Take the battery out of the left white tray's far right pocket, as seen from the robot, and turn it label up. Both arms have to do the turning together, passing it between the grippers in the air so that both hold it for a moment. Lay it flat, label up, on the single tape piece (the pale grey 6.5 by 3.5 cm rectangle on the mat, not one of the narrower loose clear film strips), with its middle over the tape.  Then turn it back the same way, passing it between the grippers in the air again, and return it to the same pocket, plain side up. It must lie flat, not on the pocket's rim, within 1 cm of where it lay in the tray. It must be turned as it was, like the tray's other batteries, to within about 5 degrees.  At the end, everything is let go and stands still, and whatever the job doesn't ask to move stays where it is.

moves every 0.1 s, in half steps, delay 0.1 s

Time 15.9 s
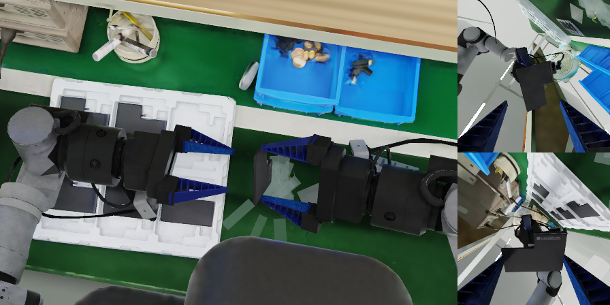C581 R514741280411536528502565424088e595707201 L502740280599500485512562578079e422715233

R532512495485514474490
R530514495485514474490
R528516495483514472490
R526516496483514472490
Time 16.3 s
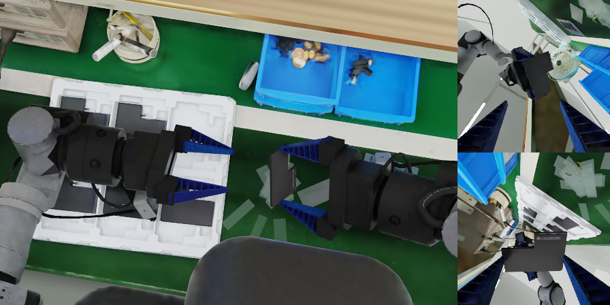C581 R522745279425558532505553415088e602702199 L502740280599500485512562578079e422715233

R526516498485514474490
R524518498483512474490
R522520498483512474490
R522520500483512472490
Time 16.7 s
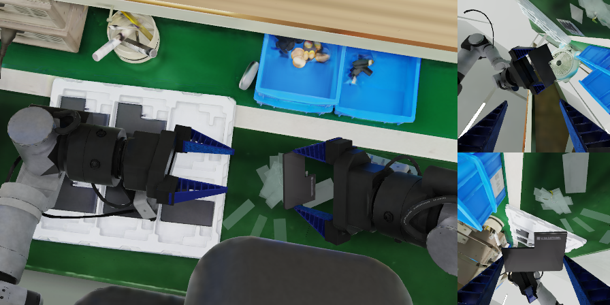C581 R528750279441575530504540408088e605699203 L502740280599500485512562578079e422715233

R522522496481514473490
R518520501483514474490
R516520499483512474490
R516522501483512474490
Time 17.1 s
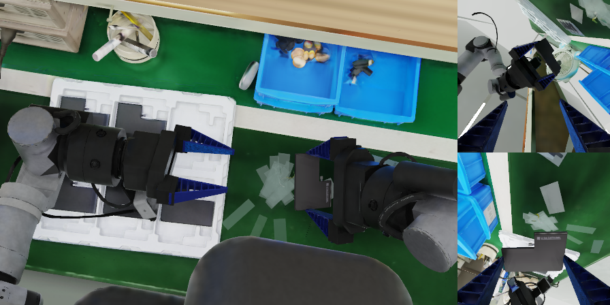C581 R533755278461589523500525403088e602701211 L502740280599500485512562578079e422715233

R514522502481514473490
R514524500479514473490 Le490496502
R510520500484510476490 Le490496502
R509516503489508484490 L502502498
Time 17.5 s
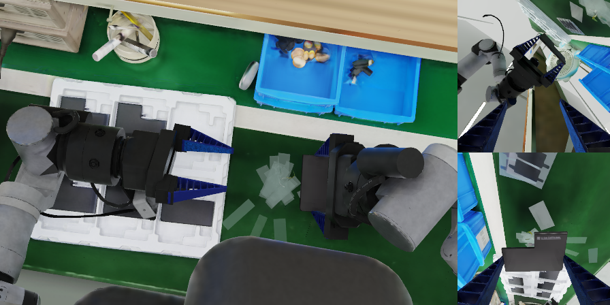C581 R537760278481597513493512401088e598703222 L502740281599500485512562578079e421715233

R506512501492506487490
R508514501490508488490e497488539
R504512501490506488490e501482542
R507508503494504489490
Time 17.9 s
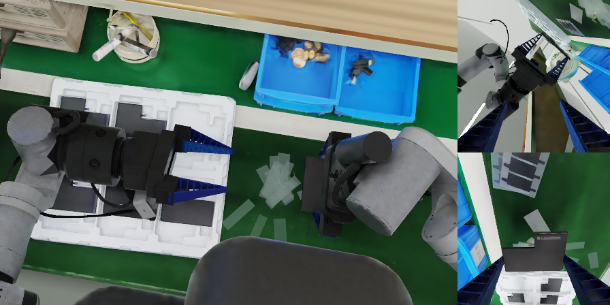C581 R538763278491599506489505401088e595703229 L502740281599500485512562578079e421714233

R504508499494504491490
R504510499494504491490
R504508501494504491490e504478536
R502506502495504493490e510470537
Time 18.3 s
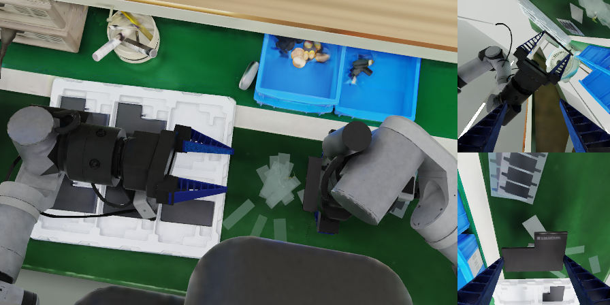C581 R538764277497600501486501401088e594702234 L502740281599500485512562578079e421714233

R505506503497502492490
R502504500
hold
hold
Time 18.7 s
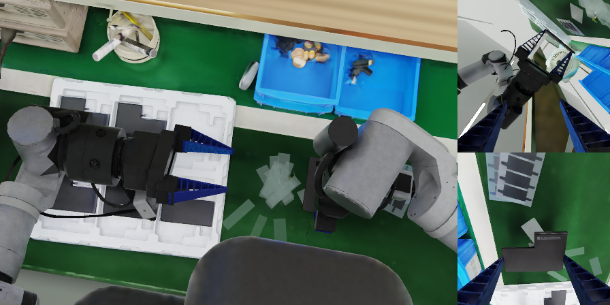C581 R539765277500600500485500401088e594699238 L502740281599500485512562578079e421714233

hold
R500506500
R500514498
R497526496
R497536494e508494501
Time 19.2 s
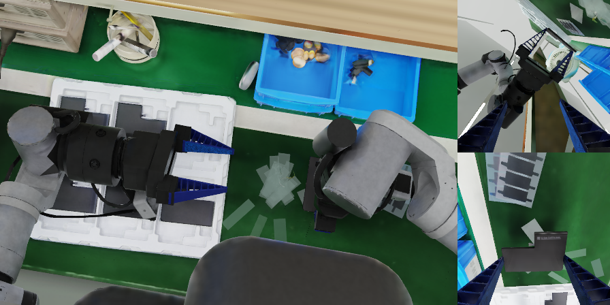C581 R539768277500600500485500401088e594699238 L502740281599500485512562578079e421714233

R499542494e509492503
R504538497
R500530498
R500524498
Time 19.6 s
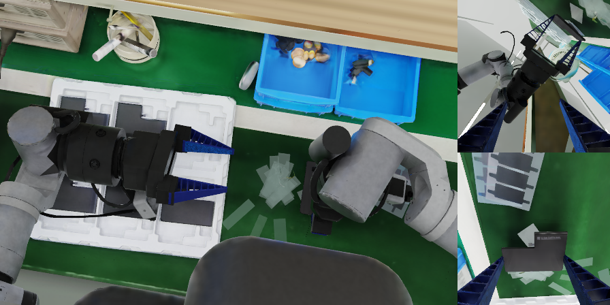C581 R539775277500600500485500401088e594699238 L502740281599500485512562578079e421714233

R500520498
R500518500
R498516500
R500514500
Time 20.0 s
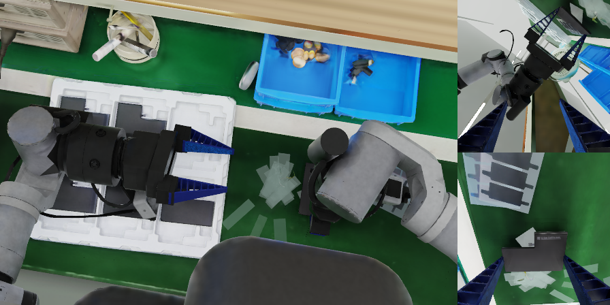C581 R539779277500600500485500401088e594700237 L502740281599500485512562578079e421714233

R500510498
R498510498
R498510500
R500508500
